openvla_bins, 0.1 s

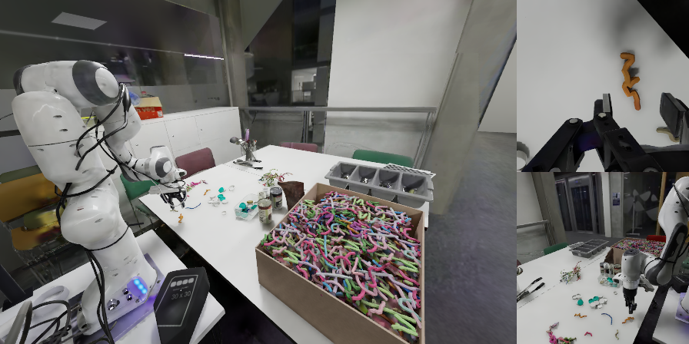R -440 189 990, 9 90 42, -99 11 -3, 48. Camera 641, -7 -91 -41

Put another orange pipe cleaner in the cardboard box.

128 128 128 128 127 128 139
